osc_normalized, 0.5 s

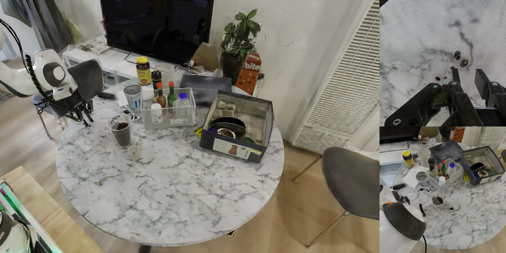R 448 341 32, 5 -27 -96, 99 11 1, 27. Camera 131 -473 735, 59 41 -70, 59 -81 3

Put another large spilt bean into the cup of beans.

[0.002, -0.019, -0.070, 0.003, 0.007, -0.001, 0.39]
